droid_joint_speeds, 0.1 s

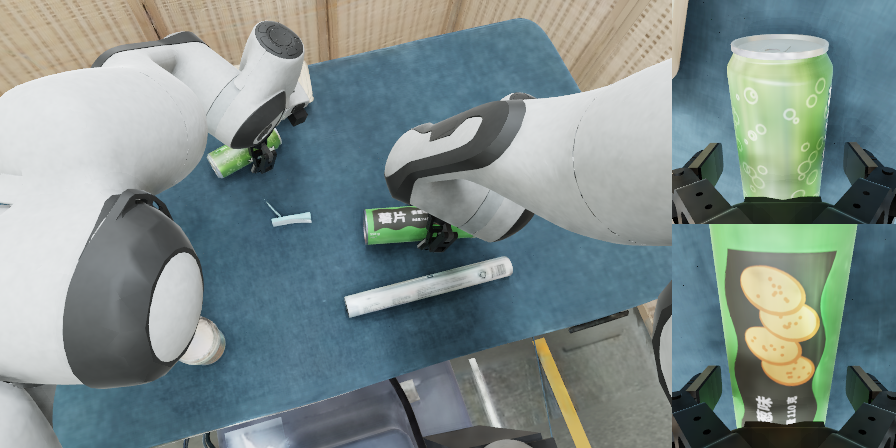R joints 7 13 -3 -146 40 156 18, 449 -209 42, 3 25 -97, -100 10 -1, 84. L joints -13 44 -6 -93 34 133 -22, 674 97 32, 13 33 -94, -89 -38 -25, 83. Camera 165 -6 776, 39 -6 -92, -18 -98 -1

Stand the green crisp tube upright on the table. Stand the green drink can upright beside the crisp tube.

[0.00, -0.01, -0.01, 0.00, -0.03, -0.02, 0.01, 0.50, 0.00, 0.01, 0.00, 0.03, -0.02, -0.04, 0.02, 0.51]
